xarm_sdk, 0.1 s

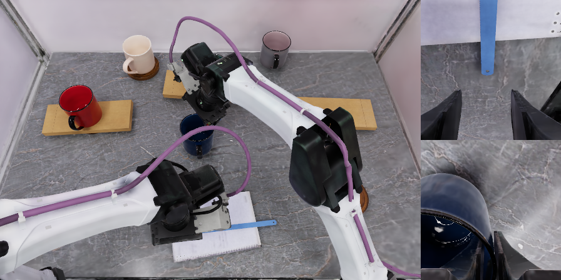R 422 6 64, 27 24 -93, 65 -76 0, 7. L 143 103 60, 0 1 -100, -99 -12 0, 37. Camera 1 -5 718, 49 0 -87, 0 -100 -1
right.set_servo_cartesian([421.7, 6.2, 63.9, -179.9, -21.3, 40.7])
right.set_gripper_position(68)
left.set_servo_cartesian([142.9, 103.0, 59.6, -179.8, 0.6, -82.9])
left.set_gripper_position(368)

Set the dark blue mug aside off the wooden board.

right.set_servo_cartesian([426.5, 6.8, 65.0, -179.8, -22.8, 40.2])
right.set_gripper_position(0)
left.set_servo_cartesian([142.8, 103.1, 59.4, -179.9, 0.6, -82.9])
left.set_gripper_position(361)
